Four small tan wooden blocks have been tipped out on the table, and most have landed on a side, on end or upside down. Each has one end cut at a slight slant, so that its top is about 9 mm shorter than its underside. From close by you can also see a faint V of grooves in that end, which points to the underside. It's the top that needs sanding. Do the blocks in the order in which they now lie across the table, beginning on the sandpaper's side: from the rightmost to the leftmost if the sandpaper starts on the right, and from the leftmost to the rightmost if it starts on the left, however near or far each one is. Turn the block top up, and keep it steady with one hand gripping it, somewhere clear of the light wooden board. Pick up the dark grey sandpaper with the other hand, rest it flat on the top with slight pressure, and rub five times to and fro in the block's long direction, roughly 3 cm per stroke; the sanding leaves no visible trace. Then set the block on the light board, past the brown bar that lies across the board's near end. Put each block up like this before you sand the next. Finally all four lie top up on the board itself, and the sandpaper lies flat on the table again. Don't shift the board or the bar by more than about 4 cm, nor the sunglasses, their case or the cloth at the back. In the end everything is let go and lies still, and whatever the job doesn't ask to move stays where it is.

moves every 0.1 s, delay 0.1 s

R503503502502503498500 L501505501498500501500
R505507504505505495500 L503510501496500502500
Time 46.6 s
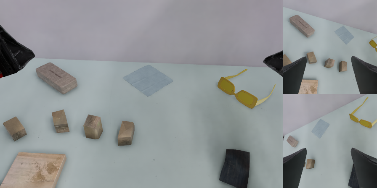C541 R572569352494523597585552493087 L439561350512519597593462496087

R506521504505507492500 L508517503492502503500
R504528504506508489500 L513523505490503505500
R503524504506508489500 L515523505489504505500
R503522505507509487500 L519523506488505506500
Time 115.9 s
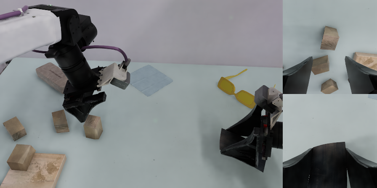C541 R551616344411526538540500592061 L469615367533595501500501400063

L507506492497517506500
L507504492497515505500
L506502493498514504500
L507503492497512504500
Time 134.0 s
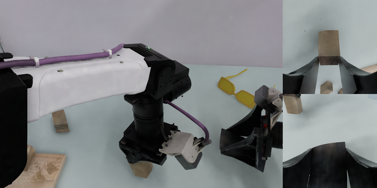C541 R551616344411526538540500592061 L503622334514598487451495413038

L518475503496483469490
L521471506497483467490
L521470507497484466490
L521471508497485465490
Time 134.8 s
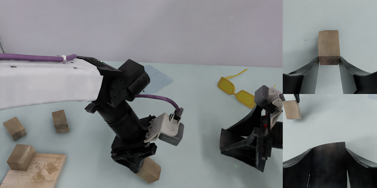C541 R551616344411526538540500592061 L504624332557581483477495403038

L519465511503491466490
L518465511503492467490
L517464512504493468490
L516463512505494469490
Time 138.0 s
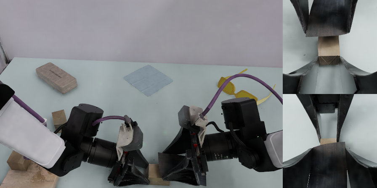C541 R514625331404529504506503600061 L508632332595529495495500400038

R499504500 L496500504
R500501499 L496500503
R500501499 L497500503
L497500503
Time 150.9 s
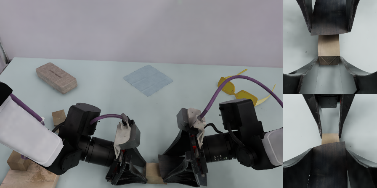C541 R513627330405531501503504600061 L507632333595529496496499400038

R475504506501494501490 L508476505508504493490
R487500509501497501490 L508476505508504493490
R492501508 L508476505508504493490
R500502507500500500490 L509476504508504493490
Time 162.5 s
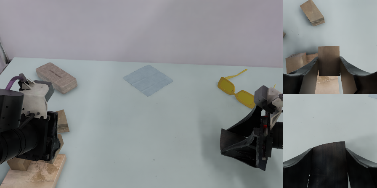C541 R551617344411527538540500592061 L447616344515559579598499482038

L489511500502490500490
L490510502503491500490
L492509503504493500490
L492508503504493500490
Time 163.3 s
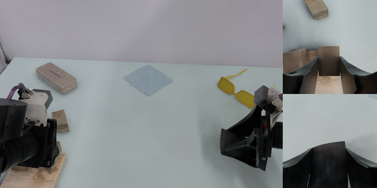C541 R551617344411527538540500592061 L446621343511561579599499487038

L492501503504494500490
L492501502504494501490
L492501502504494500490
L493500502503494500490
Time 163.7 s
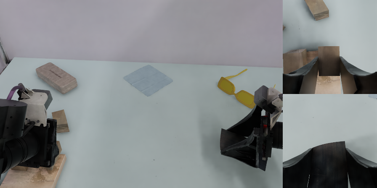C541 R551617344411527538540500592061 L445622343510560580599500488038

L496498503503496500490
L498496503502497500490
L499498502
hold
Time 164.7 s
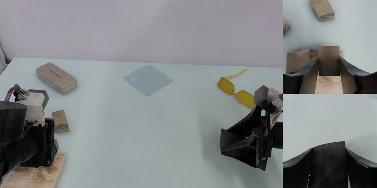C541 R551617344411527538540500592061 L444622344506558581600500492038

L500511499497501501490
L500509500
L500508500497501501490
L500507500
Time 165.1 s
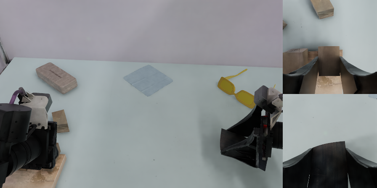C541 R551617344411527538540500592061 L444624344506560580600501492038

L500505500
L500503500
L500503499
L500503499
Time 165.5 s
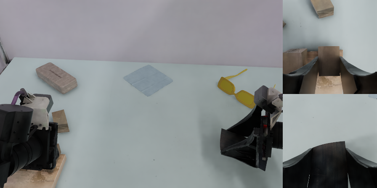C541 R551617344411527538540500592061 L444625344506560579600501492038

L500503499
L500503499
L500503499
L500502499
L500502498
L499502498
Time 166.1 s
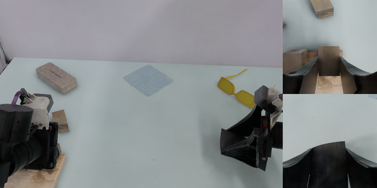C541 R551617344411527538540500592061 L445625344506560580600501492038

L499502498
L499502498
L499502498
L500502498
L499502498
L500502498
L499502498
L500502498
L499502498
L500502498
L499502499
L500502498
L499502498
L500502498
L499502499
L502490507504499499514
L503478516509499497514
L504479516509499497514
L503477518511499497500
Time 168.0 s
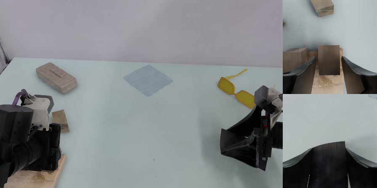C541 R551617344411527538540500592061 L444626343506561579600502491050

L504477518511499497500
L504477518511499497500
L504477518511499497500
L504477518511499497500
L500489508505498498500
L496502497498497500500
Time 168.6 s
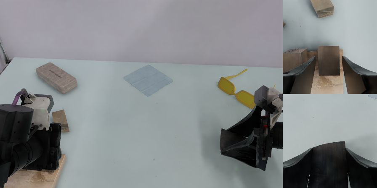C541 R551617344411527538540500592061 L445625344506560580600501491051

L493514486492496501500
L490508483489491501500
L488500482487485501500
L491483491488479500500
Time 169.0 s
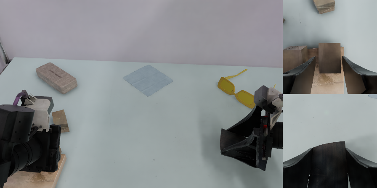C541 R551617344411527538540500592061 L443627342504565576600502493051

L495469499491475499500
L497471500490473498500
L495483497488471498500
L491500492484470498500
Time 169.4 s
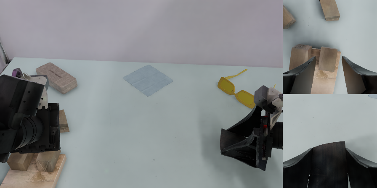C541 R551617344411527538540500592061 L444615346492568573599499512051

L490507490482470498500
L491507493483470497530
L492505495485470496530
L491504497486470496522
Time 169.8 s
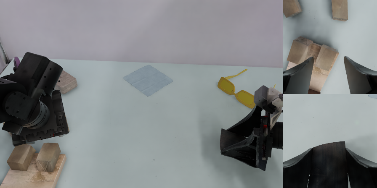C541 R551617344411527538540500592061 L444615348477579556592499538079

L489504498486469496500
L487503500486469495500
L487503501486469495500
L488504501486469494500
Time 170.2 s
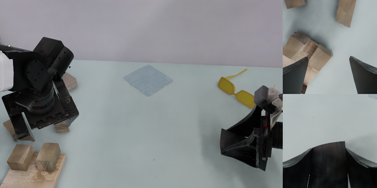C541 R551617344411527538540500592061 L444614352471585543582499558080

L491503502486470492500
L492504503486470491500
L492503503487470490500
L493503503487470490500
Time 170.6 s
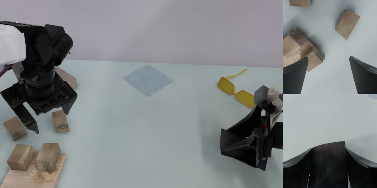C541 R551617344411527538540500592061 L442614359469591528564499577080

L494503503488470489500
L495503503489470488500
L496504502489470488500
L497504502490470487500
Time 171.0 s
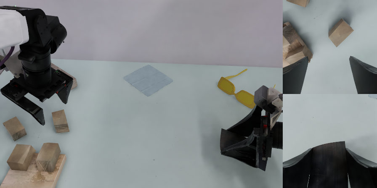C541 R551617344411527538540500592061 L441614366475596514539497592080

L498504504491470487500
L498506505493471486500
L498507507495471486500
L499513506496471486500
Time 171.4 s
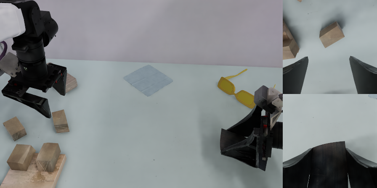C541 R551617344411527538540500592061 L441614371484598508517495598080

L499518506496470485500
L500522503497471486500
L500524503497473487500
L500525499496478489500
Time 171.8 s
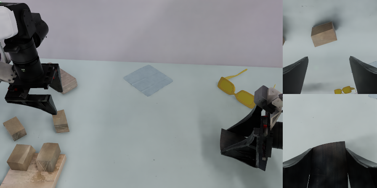C541 R551617344411527538540500592061 L440617375496600506491494599080

L499519497497480490500
L498517495497482491500
L497517491497482492500
L497511490497484493500
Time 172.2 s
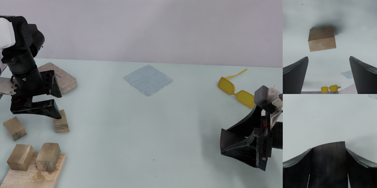C541 R551617344411527538540500592061 L440623375503600504475497597080

L497506489498487495500
L497499490499489496500
L498495491499492497500
L498493492499494498500
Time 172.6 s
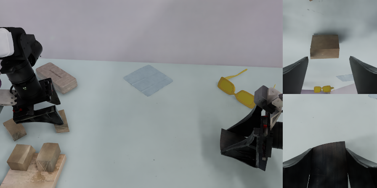C541 R551617344411527538540500592061 L440628374507600503465500594080

L498493492499495498500
L498494491499496499500
L498494490498496499500
L497494490498496499500
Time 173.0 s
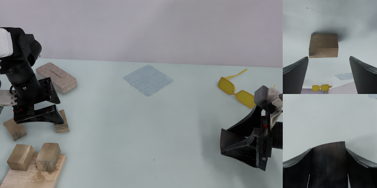C541 R551617344411527538540500592061 L440628374508600503464500593080

L498494491498497499500
L498496492498498500500
L500500493
L501503494
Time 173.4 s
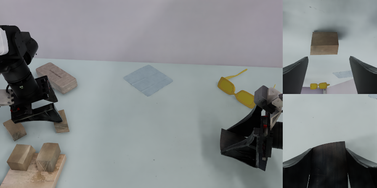C541 R551617344411527538540500592061 L439625373508600505461499592080

L501503496
L501502497
hold
hold
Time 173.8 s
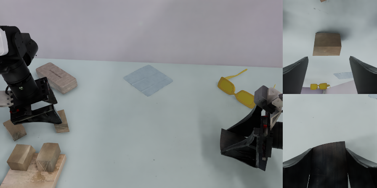C541 R551617344411527538540500592061 L439626372508600503460500592080

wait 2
L500508498
L500516494
L500522494
L500521499
L500513508505500500500
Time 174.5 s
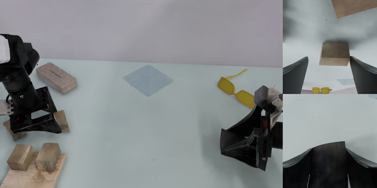C541 R551617344411527538540500592061 L439631367508600497461506592080

L500510511506500500500
L500506511505500500500
L500504509504500500500
L500502508503501500500
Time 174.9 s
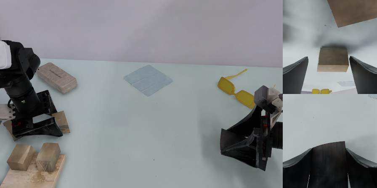C541 R551617344411527538540500592061 L439634368508600500460503592080

L500502507
L500502506
L500502506
L500502506502500500460
L500502504502500500460
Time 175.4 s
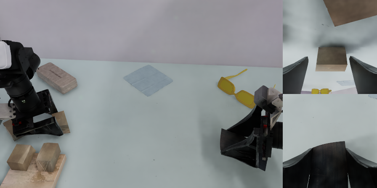C541 R551617344411527538540500592061 L439634369508600501460502592075

L500503503501500500460
L500503501500500500460
L500503499499500500460
L500503498499500500460
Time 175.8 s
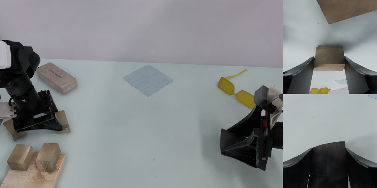C541 R551617344411527538540500592061 L439634370508600503461500592055

L500496498
L500489498
L500479497
L501469497498501500490
L501466498499503500490
L502466498500504501490
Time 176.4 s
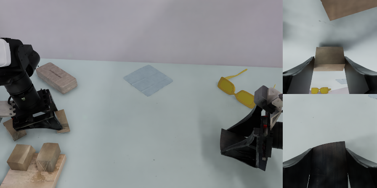C541 R551617344411527538540500592061 L439631370508600502461501592055

L503475493499506502490
L504479491499508502490
L506481493500510503490
L508482494501512503490
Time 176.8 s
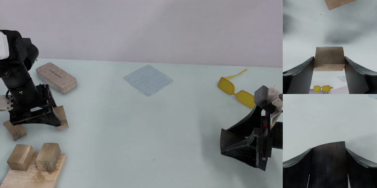C541 R551617344411527538540500592061 L439628369508600500464503593055

L510483494501514504490
L510484494501515505490
L510485494501516506490
L510486494501517506490
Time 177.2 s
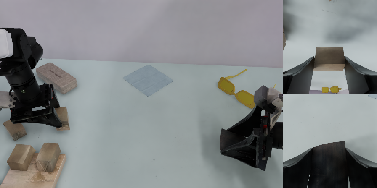C541 R551617344411527538540500592061 L441627368505600499474503597055

L511487492500518507490
L512488492500519507490
L513489492500520508490
L513490491500521509490
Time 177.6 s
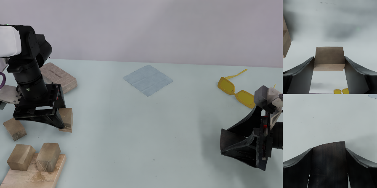C541 R551617344411527538540500592061 L445625366500600499491501600055

L513491491500522510490
L513492491500523511490
L514492491501524512490
L514493492502525512490
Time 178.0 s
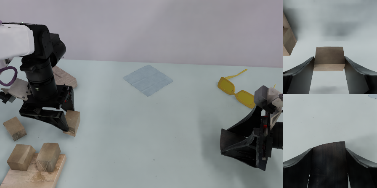C541 R551617344411527538540500592061 L450625364493600500509501600055

L515493491503525513490
L516492492504526514490
L517492492506526515490
L517491491507526516490
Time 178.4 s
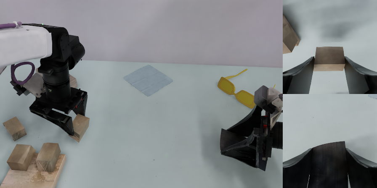C541 R551617344411527538540500592061 L456625362484599504532501595055

L518490491509525516490
L518486492511524515490
L520482494514524514490
L521481496515523514490
